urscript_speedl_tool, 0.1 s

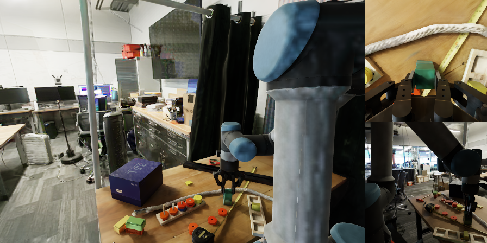R 187 488 681, 0 100 0, 100 0 -8, 29. Camera 552, -1 25 97, 100 2 0

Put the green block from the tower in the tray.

speedl(in_tool([-0.139, 0.089, -0.043, 0.01, 0.03, 0.14]), a=5)
rq_move(253)
